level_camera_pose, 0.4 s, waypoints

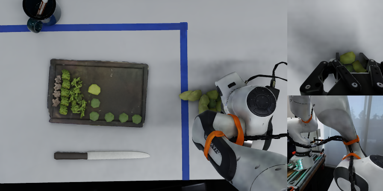R 264 1105 38, -1 100 0, -30 -1 -95, 53. Camera 1117, 0 100 7, 100 0 0
R566776260499600500470499405053

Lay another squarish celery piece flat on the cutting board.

R566776260500600500470500405054
